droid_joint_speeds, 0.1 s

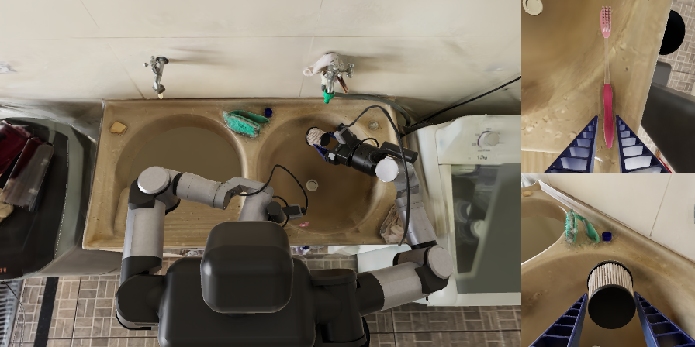R joints -22 -68 10 -93 -111 46 -142, 497 -265 106, 59 65 -47, 74 -67 0, 59. L joints -85 24 -68 -114 79 85 60, 201 -90 46, -7 -22 -97, -97 -20 11, 25. Camera 57 -43 1128, 30 -1 -95, -1 -100 1

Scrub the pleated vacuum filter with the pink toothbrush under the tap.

[0.00, 0.00, 0.00, 0.00, 0.00, 0.00, 0.00, 0.61, 0.03, -0.02, -0.05, 0.01, -0.07, -0.04, 0.00, 0.77]
